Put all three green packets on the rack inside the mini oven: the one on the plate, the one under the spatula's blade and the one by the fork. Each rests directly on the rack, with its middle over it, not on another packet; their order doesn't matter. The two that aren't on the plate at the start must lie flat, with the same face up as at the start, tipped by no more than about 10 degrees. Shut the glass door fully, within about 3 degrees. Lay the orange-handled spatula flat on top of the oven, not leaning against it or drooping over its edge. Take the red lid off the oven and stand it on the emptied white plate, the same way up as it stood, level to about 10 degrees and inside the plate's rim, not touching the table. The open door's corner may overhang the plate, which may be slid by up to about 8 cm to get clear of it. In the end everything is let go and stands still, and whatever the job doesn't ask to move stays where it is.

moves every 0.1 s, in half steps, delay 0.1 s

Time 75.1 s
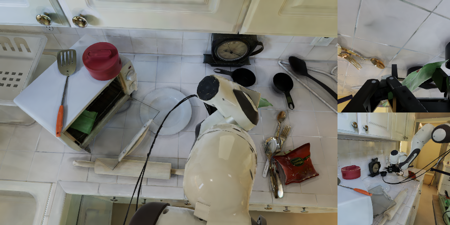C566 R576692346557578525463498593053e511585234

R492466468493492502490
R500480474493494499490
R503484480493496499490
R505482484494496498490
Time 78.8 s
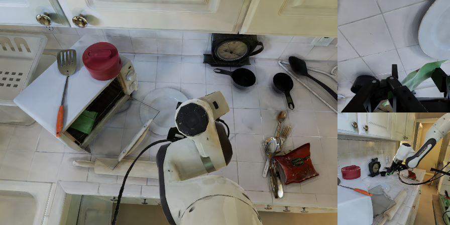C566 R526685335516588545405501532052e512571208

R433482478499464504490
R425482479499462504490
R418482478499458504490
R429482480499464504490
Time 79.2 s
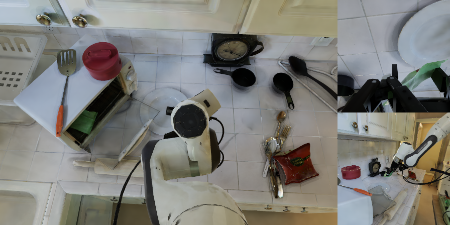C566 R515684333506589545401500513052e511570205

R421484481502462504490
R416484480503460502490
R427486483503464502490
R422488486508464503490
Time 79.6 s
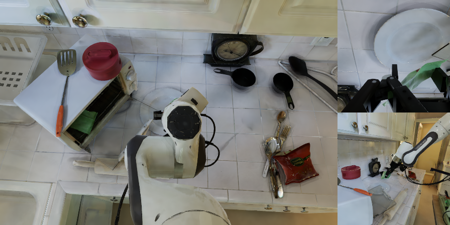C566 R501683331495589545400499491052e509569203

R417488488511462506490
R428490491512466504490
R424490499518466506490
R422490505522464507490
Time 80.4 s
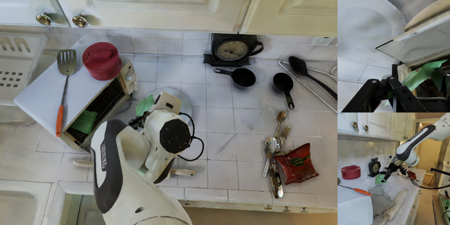C566 R477682329471582549410493458052e505569203

R448504530524478509490
R456504529522482507490
R444506532524478511490
R459504529519484508490
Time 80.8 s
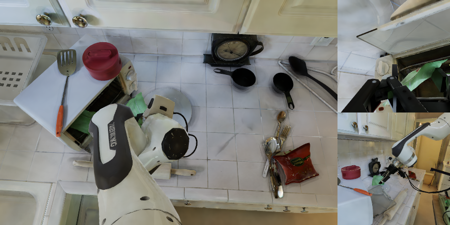C566 R468682330461575553415493448052e503570206

R446506533521480512490
R435510538522478515490
R437512537520478513490
R442522548517484511490
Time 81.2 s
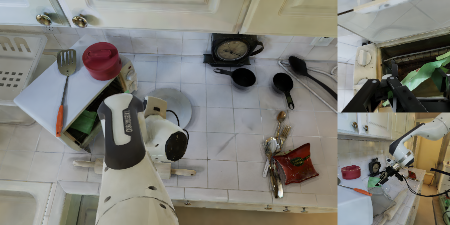C566 R457682333448567554423492436052e500572210

R444530558512490507490
R441536568511492506490
R440542575508496503490
R446546575507500501490
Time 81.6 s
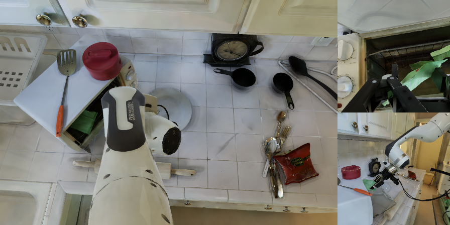C566 R449685338442562553428492431052e498575217

R455544569506504499490
R466538560504504498490
R475534551502504497490
R482526545502506497490
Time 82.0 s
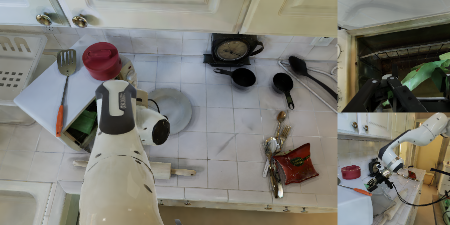C566 R441690345440561553429492430052e493580225

R487522538502506497490
R492520532502508497490
R495518529502508497490
R499518527502508497490
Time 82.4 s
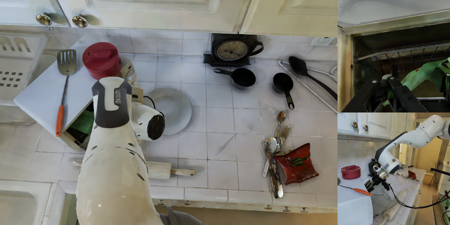C566 R437693349440560553430491429052e491584229

R500518526501508496490
R500520526501508496490
R504516521501508496490
R506514518501508496490
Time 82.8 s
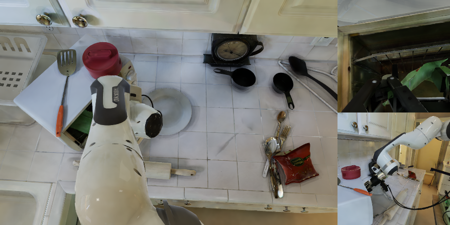C566 R435694351439560553430491429052e490585231

R509512515501508496490
R511510511501508496490
R513508510501508496490
R513508510501508496535
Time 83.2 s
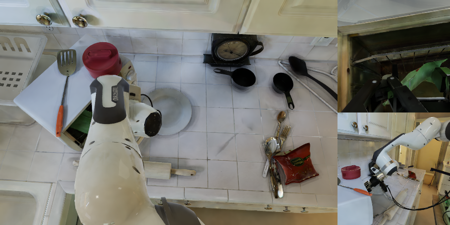C566 R435695352440560553429492430052e489586232

R509506507501506496535
R506506505502504497534
R505504504502502497525
R503502502501500498515
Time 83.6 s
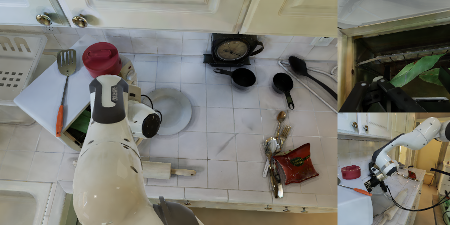C566 R436695352442560555427493432076e488586232

R503500502501500498506
hold
hold
hold
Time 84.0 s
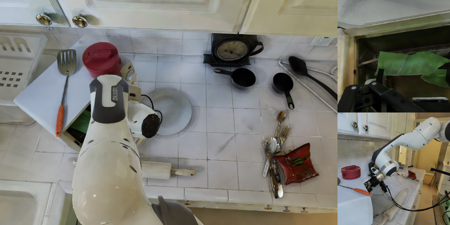C566 R436695353443561555427494432087e488587232

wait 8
R507486491
R514470486
R532456466
R549446447
R545454444
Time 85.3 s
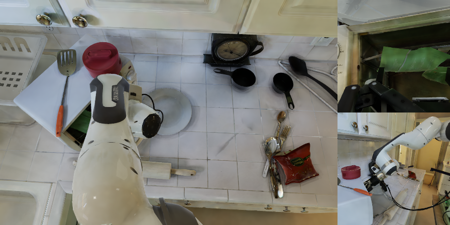C566 R439693353444560557426495433087e489585230

R552454431500494497500
R549460429502490497500
R549464429502488497500
R536472442501490498500
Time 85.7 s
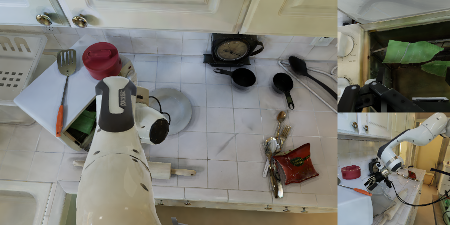C566 R445688347445561557426496433087e493580224

R531474445500488500500
R524476450502488501500
R522478453502488501500
R521480458502490501500
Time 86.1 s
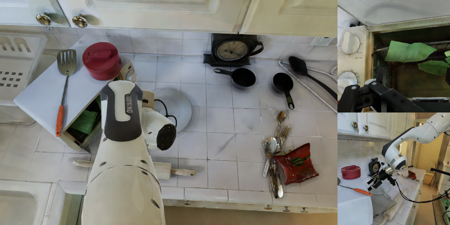C566 R450685342445561557427499432087e496576219

R518482461502490501500
R515482461502490501500
R514482463502490501500
R514482466502490501500
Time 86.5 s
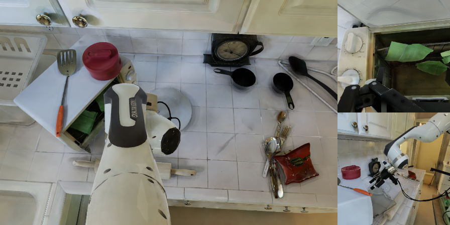C566 R452684339446561557428500431087e497575216

R513482467502490501500
R510484472500490503500
R506488477500490503500
R503490480500492503500
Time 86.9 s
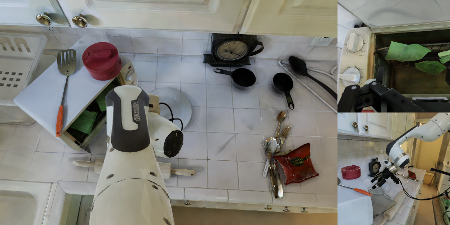C566 R454683338446561557428502430087e498574214

R502492481499492504500
R501492480499492504500
R502492481499492504500
R502492484500494503500
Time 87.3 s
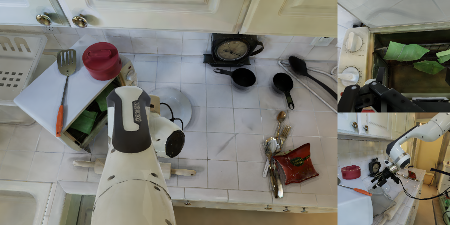C566 R454683337444561556430501429087e499574214

R502492488
R498494493
R495498496
R496500499
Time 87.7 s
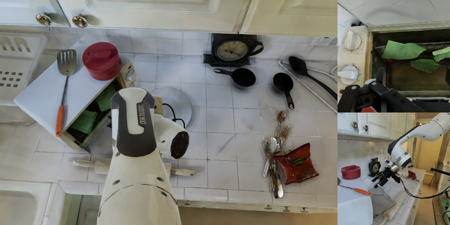C566 R455681335443560555431501428087e500573212

R497502500
R500504503
R502504504
R502502504
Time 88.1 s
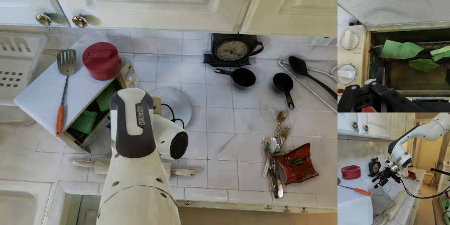C566 R454681335442560555431501427087e500573212

R502502504
R500502503
R499502504
R499502504
R499502504
R528506497500498500460
R557510492502494501460
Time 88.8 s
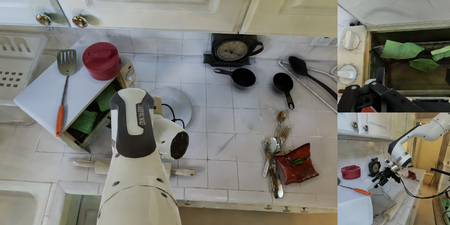C566 R455681335442560555431501427083e501573212

R582514486502492504460
R572508486502492504460
R576504481505490504460
R574500477506488505460
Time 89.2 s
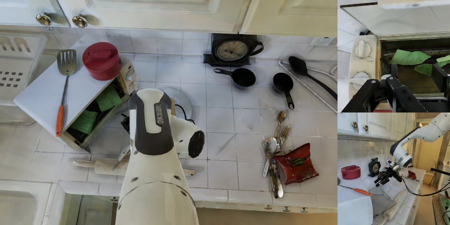C566 R465684335441560553433499426048e503573213

R581500472509486505460
R563496476508490503466
R568500475508490503476
R568504475508488503486
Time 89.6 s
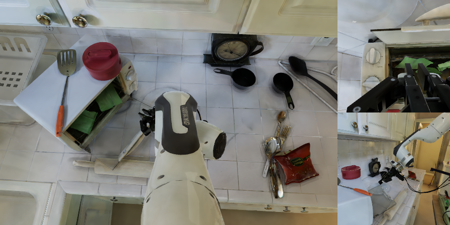C566 R477686332437559551436499423004e507572213

R578510475509486505500
R562506480508490503500
R551530490508494503500
R539554495506494502500
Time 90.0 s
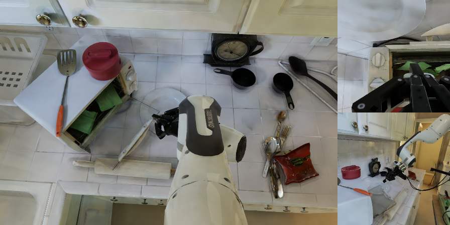C566 R488688329434556550439498421000e510573214

R536578500506494499500
R528566504506494499500
R510566526507498501500
R491564547509500502500
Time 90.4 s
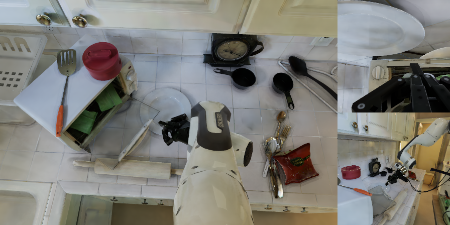C566 R491697327433557547442498419000e510575219

R484550549509500502500
R464536558508500499500
R448518566508500499500
R445474566508502499500
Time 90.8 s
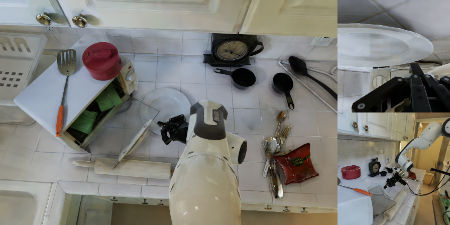C566 R488705331431556547442497418000e509579226

R450440560507502498500
R457418555505504497500
R455400551506504499500
R446390552506502499500
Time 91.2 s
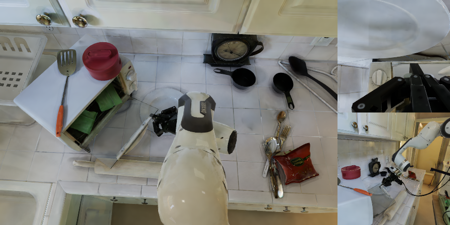C566 R481699338432556547442498418000e506580227

R438390553
R430400557
R422412560
R422430560
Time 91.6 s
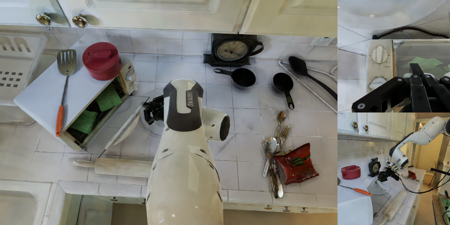C566 R473686344432555547442499418000e505578223

R425446556
R441462545
R451476543
R458488541
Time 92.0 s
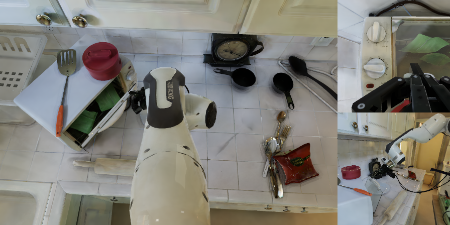C566 R465679349431555548442499418000e503578223

R463492540
R470496535
R472498532
R476500530
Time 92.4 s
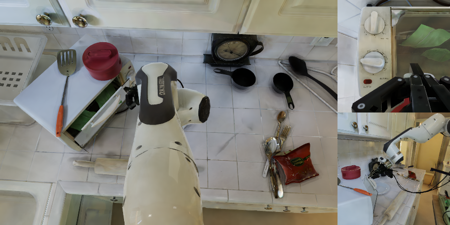C566 R460678352431554548443499418000e501579224

R475500529
R475502529
R475502529
R477502525
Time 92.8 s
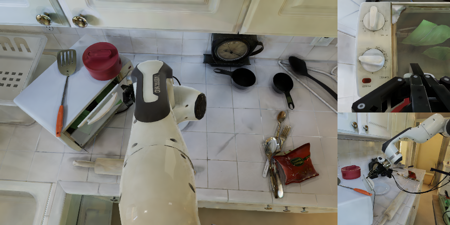C566 R458677355431554548443499418000e500579226

R483502522
R488502518
R492502517
R493504515
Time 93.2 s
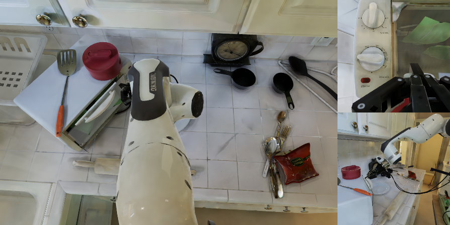C566 R456677356431554548443499418000e500580227

R493502512
R494502511
R498502506
R498500506
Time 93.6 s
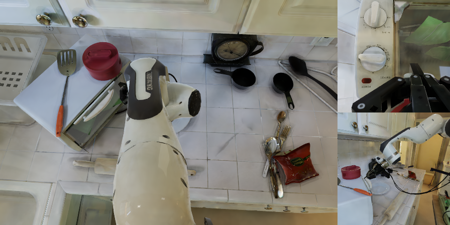C566 R456678357432555548442500419000e499581227

R498498503
R498498503
R496498502
R496498502
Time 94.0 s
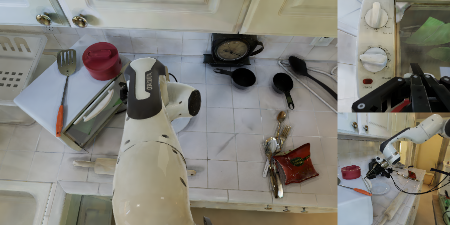C566 R456678357432555548442500419000e499581227

R496498502
R496498502
R496498502
R496498502
R518462481498504499540
R539428457497508495540
R532410441488518486540
R522404421482526478540
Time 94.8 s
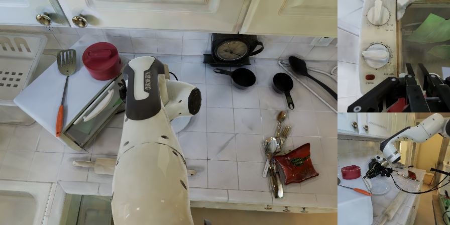C566 R457674358434557550440500420017e499579225

R503416406477530474540
R490432400474532472540
R489450404474532475540
R495462412475532477537
